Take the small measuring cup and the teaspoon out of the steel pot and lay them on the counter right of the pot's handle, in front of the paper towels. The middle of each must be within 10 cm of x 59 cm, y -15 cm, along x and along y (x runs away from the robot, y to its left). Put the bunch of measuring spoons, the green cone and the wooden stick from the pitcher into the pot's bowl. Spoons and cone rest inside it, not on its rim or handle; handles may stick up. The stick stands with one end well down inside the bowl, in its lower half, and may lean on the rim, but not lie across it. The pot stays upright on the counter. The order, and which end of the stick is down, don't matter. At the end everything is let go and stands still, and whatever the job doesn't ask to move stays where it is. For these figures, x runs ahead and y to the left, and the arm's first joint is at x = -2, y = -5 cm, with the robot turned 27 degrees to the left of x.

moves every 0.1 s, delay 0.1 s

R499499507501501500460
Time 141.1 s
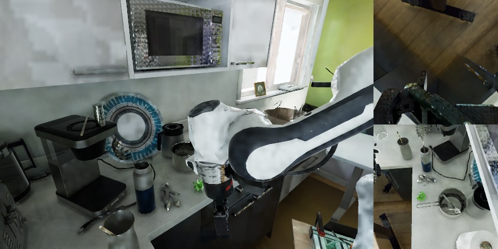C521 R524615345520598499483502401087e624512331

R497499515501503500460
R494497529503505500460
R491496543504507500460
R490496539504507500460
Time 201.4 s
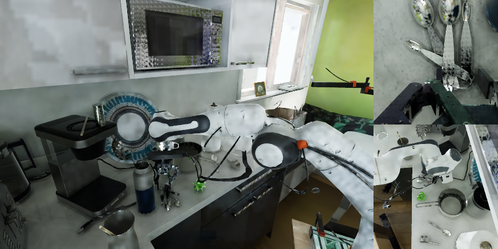C521 R471647418504593464401499487047e565565377

R500500500500501500460
R500500500500501500460
R500500500500501500460
hold
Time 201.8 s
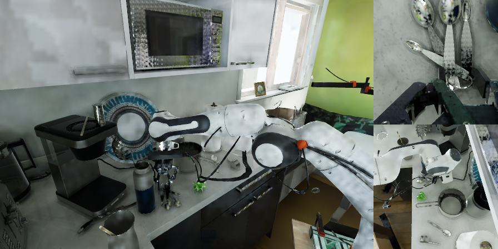C521 R471647418504593464401499487043e565565377

hold
hold
hold
hold
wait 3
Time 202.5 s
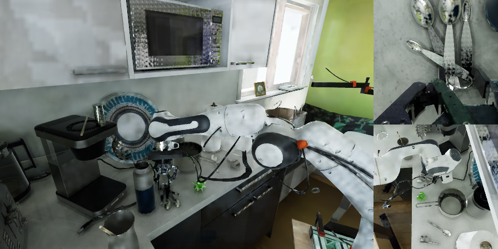C521 R470647418504593464401499488043e565564377

R502492500
R504484501
R506472504501502500490
R510462505502504499490
R521456512506511497490
R531454517508516495490
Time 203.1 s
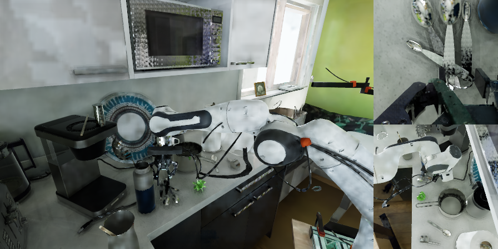C521 R470640420502594466400499491043e567560376

R541456525510520494490
R547459528512522494490
R546467527511522495490
R543473524510520496490
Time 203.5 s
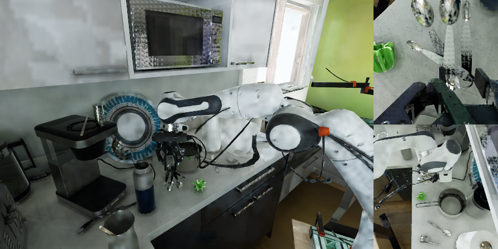C521 R480626429500597476401503512043e573548373

R537479520509517497490
R535478525510518498490
R535475531511520498490
R533471538512522499490
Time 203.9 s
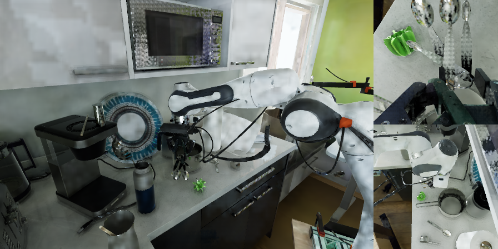C521 R491618438498599485405503532043e581537369

R530467542512524500490
R523469542511522501490
R516472540510520501490
R510478535508517501490
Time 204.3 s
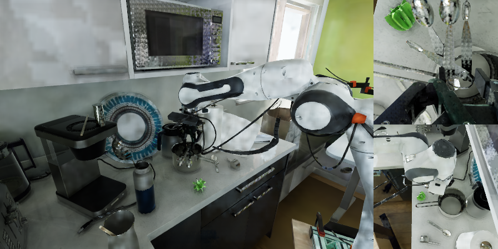C521 R500609451495600498416497554043e586532367

R505480537508516501490
R502481539508516502490
R500481539508515502490
R499485538508515502490
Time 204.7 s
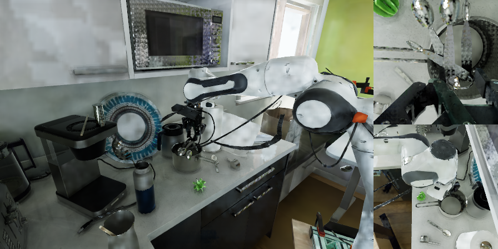C521 R504603461492600506427491568043e588531367

R497489535507514502490
R495494532507512501490
R494497528506510501490
R493499524505507500490
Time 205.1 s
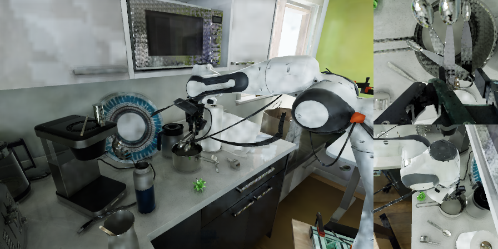C521 R506599469491599513439484578043e588531368

R493502520504506500490
R492504517504505500490
R492506516505505500490
R493508515505505500490
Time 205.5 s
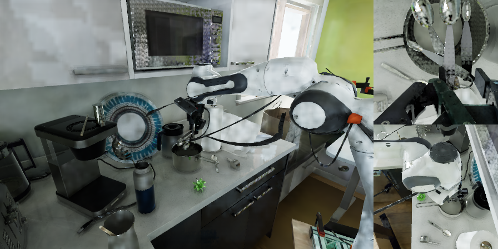C521 R506599473490598516445481581043e588532368

R494510513505506500490
R495509510504504500490
R495506506503502500490
R495503504
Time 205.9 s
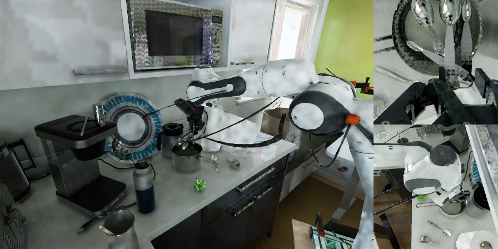C521 R505601476489597520451478584043e587532369

R495501503
R495501502
R495501502
R495501502
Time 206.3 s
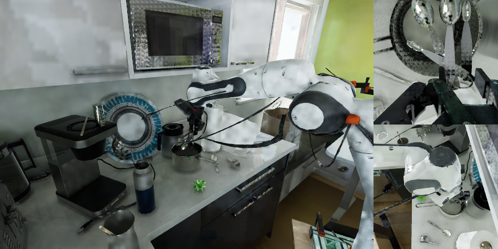C521 R505602476489597520451477584043e587532369

R496501503
R498501503
R498500504
R499499504
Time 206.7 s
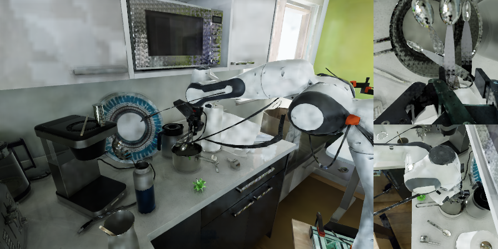C521 R504602476490597521450476584043e586533368

R498499503
R499499502
hold
hold
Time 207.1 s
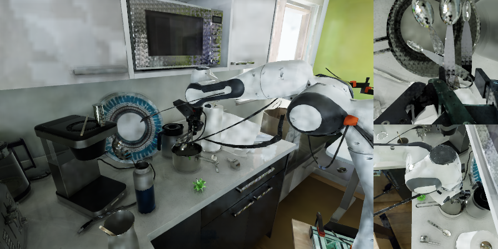C521 R504602477490597522450476583043e586533369

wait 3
R501508498
R501517497498500499490
R501531497
R501543497
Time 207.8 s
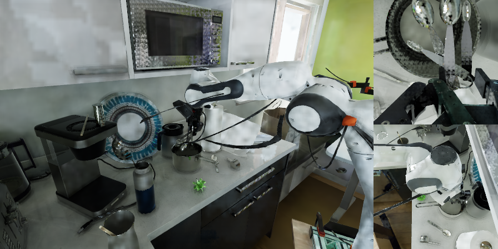C521 R504604477491597522450477583043e585534369

R501538498
R500540497
R499537495
R498534494
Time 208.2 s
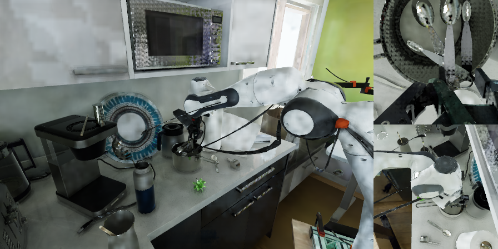C521 R505615478493597521450478584043e583536371

R497531492499500503490
R497526492499500503490
R497521492499500504490
R497515492499500504490
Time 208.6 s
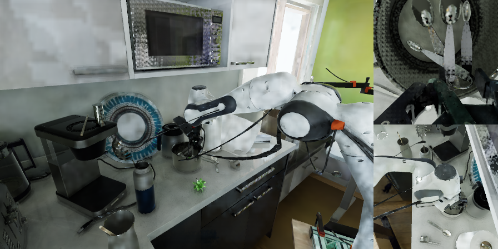C521 R505624478494597521450478584043e582538371

R497513492499500504490
R497511492499499503490
R497511492499499503490
R497512492499499503490
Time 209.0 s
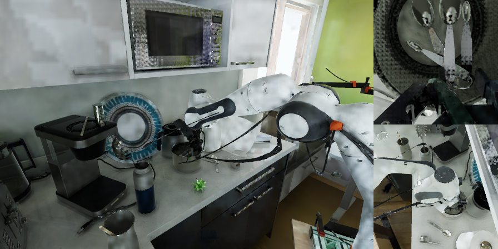C521 R505628478493597522450478584043e581539372

R497512492499499503490
R497510492499499503490
R497507493499500503490
R497505493499500504490
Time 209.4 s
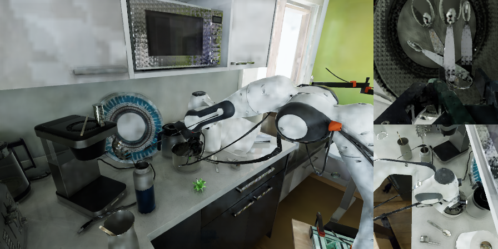C521 R505630478494597522450478584043e581539372

R497503493499500504490
R497502492499499503490
R498502492499499503490
R498502492499499503490
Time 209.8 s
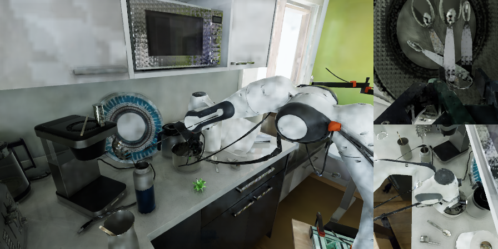C521 R505631478493597522450478584043e581539372

R499502492499499503490
R500501492
R501500493
R501499495
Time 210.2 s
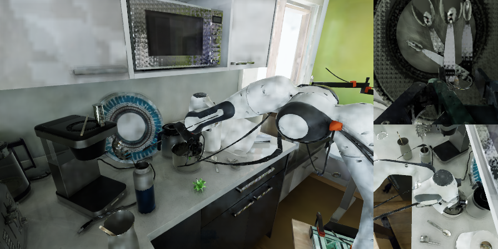C521 R504632477491597522451477584043e581539372

R502499498
R502499500
R501499502
R500498503
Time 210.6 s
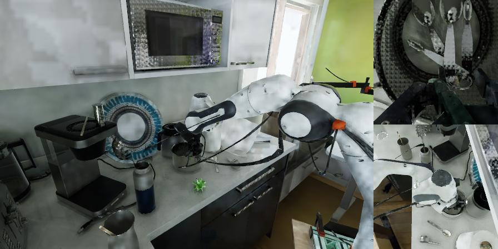C521 R504632475490597521450477584043e582538371

R500498503
R500499503
R499499502
R499499502
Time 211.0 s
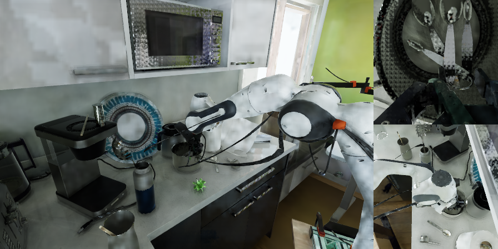C521 R505632476490597521450477584043e582538371

hold
hold
hold
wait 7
R500502500499500499514
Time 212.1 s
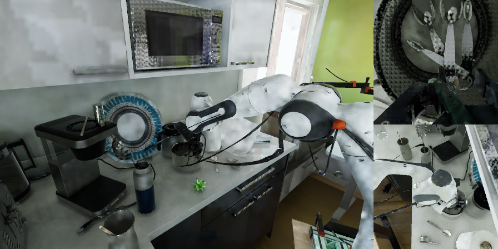C521 R504631476490597521450477584043e582538371

R500501500499500499513
R500501500499500499513
R500502501500500499508
R500502501
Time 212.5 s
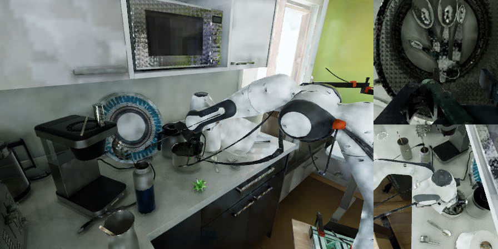C521 R504631476490597521450477584056e582538371

R500503501
hold
hold
hold
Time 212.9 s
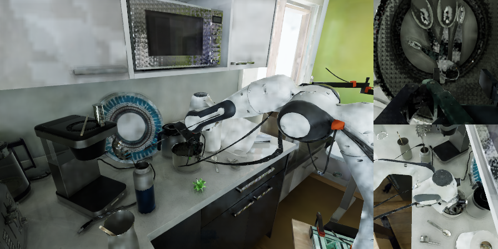C521 R504631476490597521450477584056e581538371

hold
hold
R502500499
R502500499
R502500499
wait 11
R502493498
R503485496
R504470493
R504455489
R499450482500494500500
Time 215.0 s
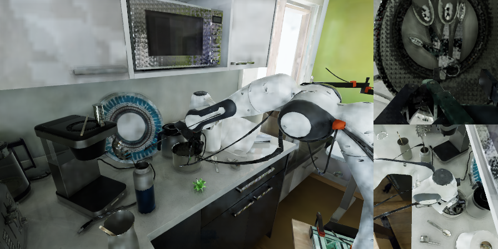C521 R505629476492597521449478583056e582537371

R495450477501488498500
R490464466502481496500
R485477458502477495500
R487489465501482497500
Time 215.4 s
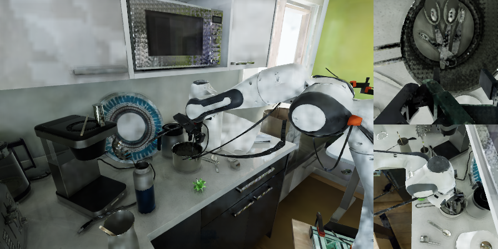C521 R505616470493597521440479577056e586532366

R487496462501482497500
R488499460501480497500
R489499464501482497500
R489498459501480498500
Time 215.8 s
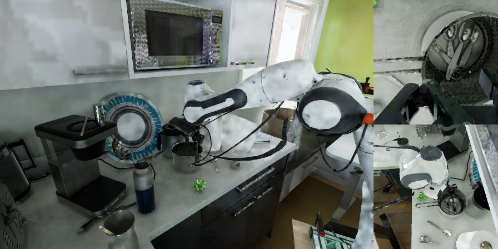C521 R502616460496598521427483566056e587529362

R490497455502479498500
R492497462502481499500
R496497459502480499500
R499497457502478498500
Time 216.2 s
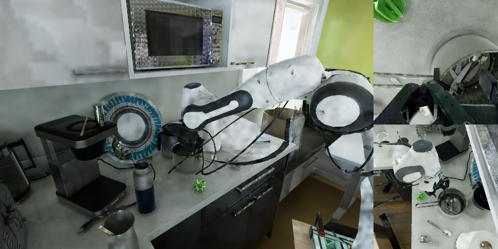C521 R500617448498598520415487552056e589526358

R501497463502481499500
R505497460502480499500
R509497458501479499500
R509496463501481500500
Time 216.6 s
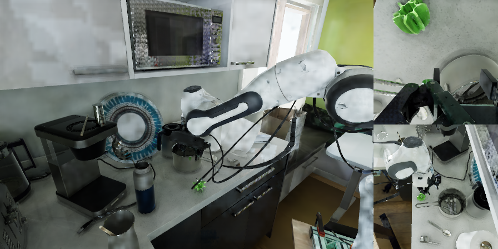C521 R502618437499598521407492536056e594522353

R512497461501480499500
R513498462502479499500
R512498466502481500500
R510501469501482500500
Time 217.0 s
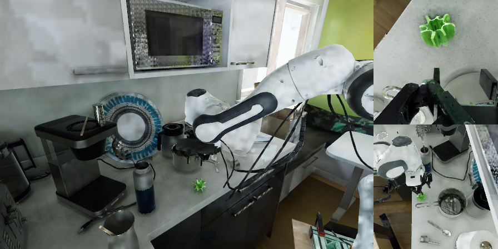C521 R507620427501598521402496519056e600519349

R508503473501483500500
R505503478501484500500
R502503481501485501500
R499500486501488502500
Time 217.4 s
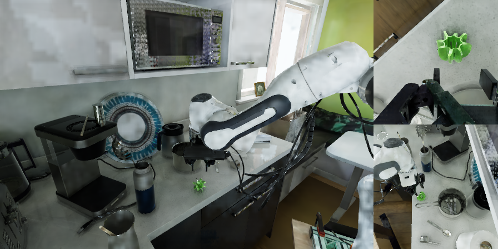C521 R511623420501598521400500505056e605516347

R497500490501490502500
R495500494501491502500
R494501495501492503500
R493501496501492503500
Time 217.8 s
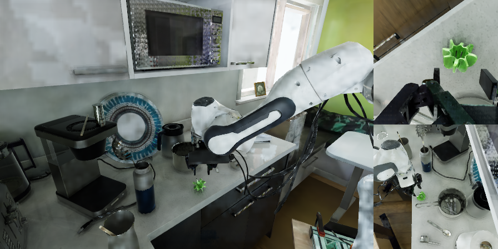C521 R513625417502598520400502497056e606516346

R493502496501492502500
R492501496502492502500
R491498497502494503500
R490496498501495503500
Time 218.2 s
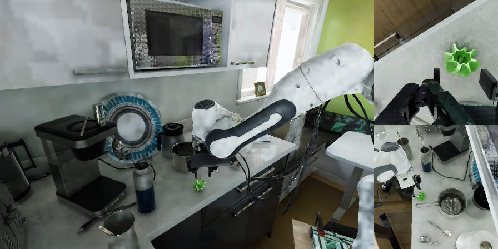C521 R514627416502598521400504492056e606516346

R490495499501496504500
R490494500501496504500
R490494500501497504500
R491493500501497504500
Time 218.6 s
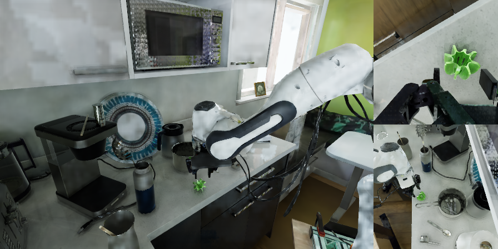C521 R514628416501598521400503491056e606516346

R493494499500498503500
R495495499
R498497499
hold
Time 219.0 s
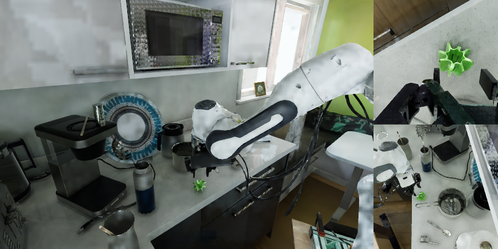C521 R512626416499598522401501489056e607516346

hold
hold
hold
hold
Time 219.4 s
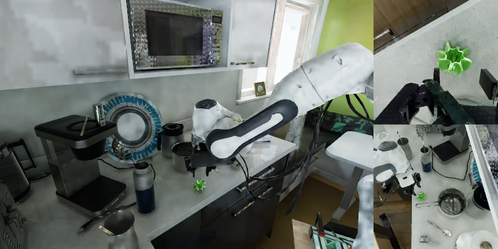C521 R512626416498598521401500489056e607516346

hold
hold
hold
R499509501500501500529
R499518503500502500529
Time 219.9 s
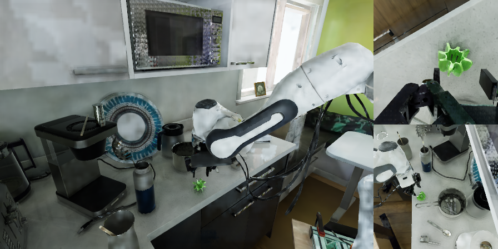C521 R512626416498598521401500489057e607516346

R499529505500504500527
R498536507500504499518
R497530507501504499509
R496528507501504499500
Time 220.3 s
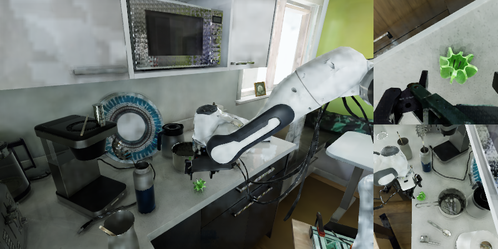C521 R512632416498598521401500489085e605517347

R496524507501504500500
R496522507501504500500
R497518507501503500500
R497516506501503500500
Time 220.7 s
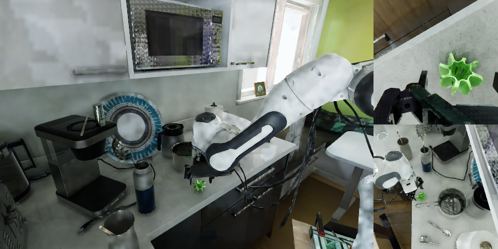C521 R512639417498598521400500490085e601518349

R497514505501503500500
R498513505501503500500
R498513505501503500500
R498513505501503500500
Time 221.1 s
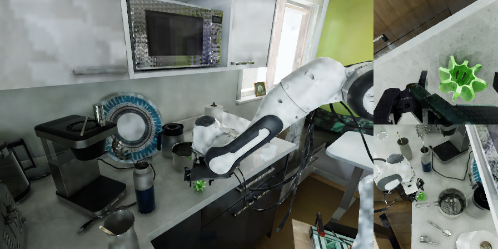C521 R512643418498598521400500490085e599519350

R498512504501503500500
R498510504501503499500
R498507503501503499500
R498505503501503500500
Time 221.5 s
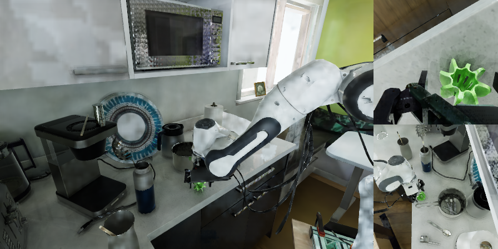C521 R512645418498598521400500490085e597520350

R497503503501503500500
R497503503501503500500
R498503503501503500500
R498503503
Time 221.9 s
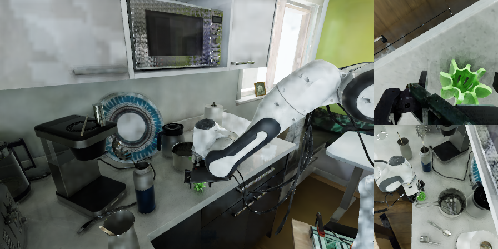C521 R512645418498598521400500491085e597520350

R498502503
R498501503
R498499503
R498498503
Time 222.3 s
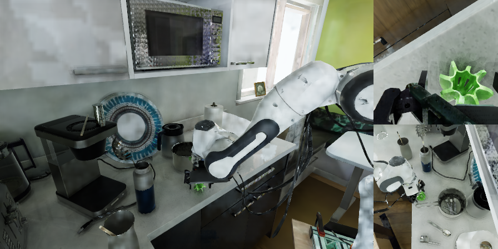C521 R512646419498598521400500493085e596520351

R499498502
hold
hold
hold
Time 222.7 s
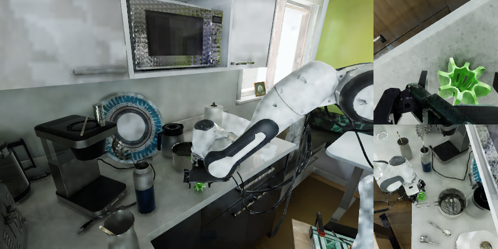C521 R511646419498598522400500493085e596520351

hold
hold
hold
R501500500499500499460
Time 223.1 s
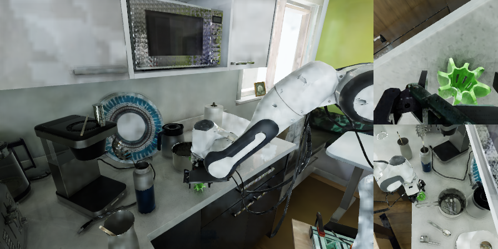C521 R511646419498598522400500493085e596520351

R501500500499500499460
R501500500499500499460
R500500499499500500460
R500500499500500500460
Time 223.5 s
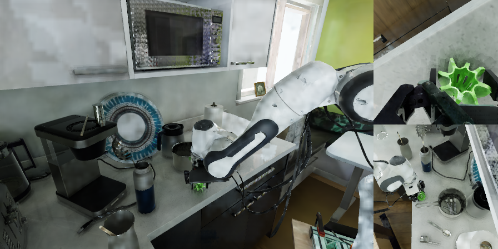C521 R511646419499598522400500493061e596521351

R500501499499500500460
R500501499500500500460
R500500499500500500460
hold
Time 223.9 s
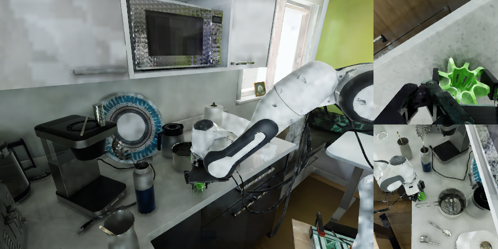C521 R511646419499598522400500493058e596520351

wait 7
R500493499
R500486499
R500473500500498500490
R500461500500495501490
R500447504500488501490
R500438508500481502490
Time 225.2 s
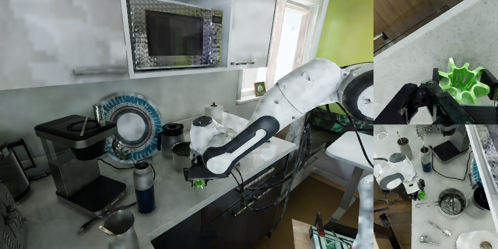C521 R510641420499598522400501491056e598520350

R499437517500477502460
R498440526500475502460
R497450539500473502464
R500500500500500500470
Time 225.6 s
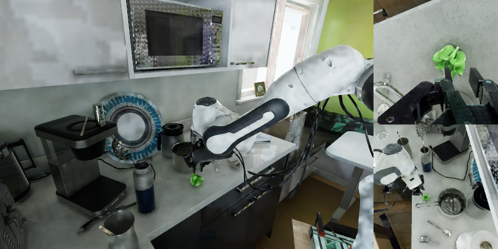C521 R508623425493597522404500470025e604517348

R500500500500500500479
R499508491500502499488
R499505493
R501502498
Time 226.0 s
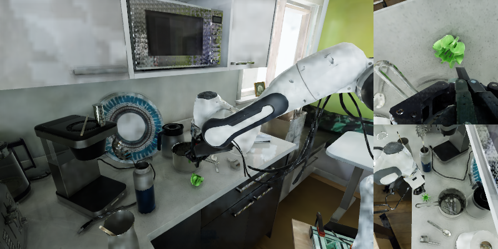C521 R508621426492597521406499467000e605517348

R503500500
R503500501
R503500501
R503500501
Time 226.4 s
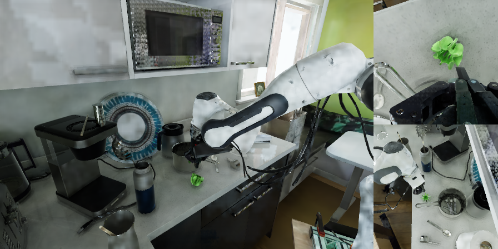C521 R508621426492597521406500467000e605517348

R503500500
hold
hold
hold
